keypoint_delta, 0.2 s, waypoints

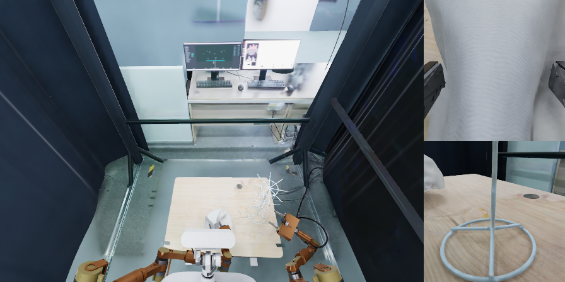R 401 1360 527, -81 1 59, 59 0 81, 84. L -4 1340 472, -23 58 78, 96 1 28, 58. Camera 1450, -1 73 68, 100 2 0

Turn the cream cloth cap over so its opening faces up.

R492498505499498502500498501 L500503500461499489538500511
